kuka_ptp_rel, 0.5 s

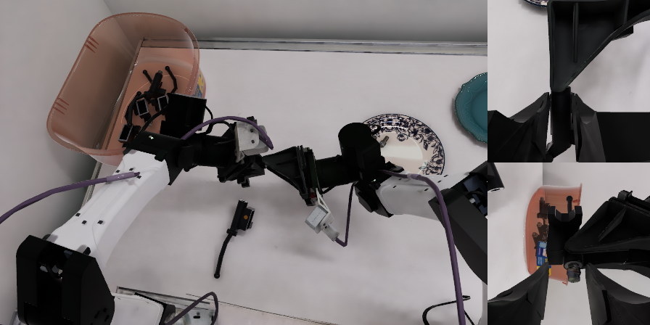R joints 36 116 55 46 -62 -108, 317 88 156, -15 98 -14, -10 13 99, 38. L joints -17 88 63 -32 48 53, 319 115 169, 17 -79 -58, -98 -17 -7, 22. Camera 2 3 876, 40 18 -90, 7 -98 -16

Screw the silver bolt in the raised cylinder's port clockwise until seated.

R: PTP_REL {A1 0.12, A2 -0.21, A3 -0.07, A4 -0.07, A5 0.22, A6 0.40}
R: GRIP(38.3)
L: PTP_REL {A1 0.02, A2 0.44, A3 0.01, A4 -0.34, A5 0.35, A6 0.54}
L: GRIP(0.0)
